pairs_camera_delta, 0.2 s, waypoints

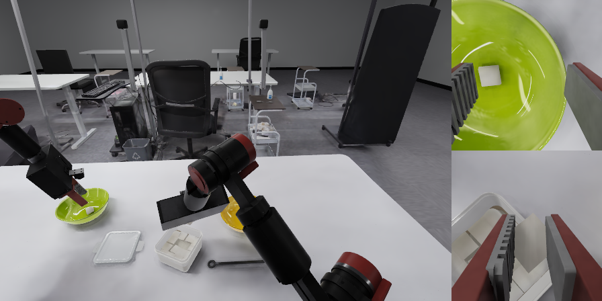R -97 178 562, -21 48 85, 92 -20 34, 16. L -433 137 646, 28 74 61, 52 42 -74, 47. Base. Camera 541, 0 -86 -50

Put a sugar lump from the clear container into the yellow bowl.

R: position x=+9 y=-4 z=+4 rotation rx=-0.8 ry=-0.7 rz=-0.9 grip=-6 | L: position x=+0 y=+0 z=+0 grip=+1 | base forward=+0 left=+0 turn_left=+0.0
